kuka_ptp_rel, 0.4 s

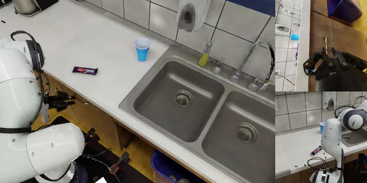R joints 58 67 16 -104 -82 95 67, 318 350 75, 78 -51 -37, -42 1 -91, 36. Camera 14 -319 1098, 46 32 -83, 58 -82 0

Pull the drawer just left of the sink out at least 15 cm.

PTP_REL {A1 -0.69, A2 0.39, A3 -0.69, A4 -0.02, A5 -0.94, A6 0.80, A7 0.14}
GRIP(35.5)
